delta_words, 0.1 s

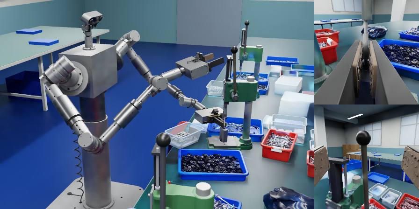R 257 372 1608, 90 -25 36, 37 1 -93, 78. L 332 741 1741, 40 4 -91, -92 2 -40, 6. Base. Camera 863, 0 34 94, 100 0 0

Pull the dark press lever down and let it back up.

R right 35 up 7 away 8 tipaway 0 open 1 L right 0 tipaway 0 close 4 B500500500
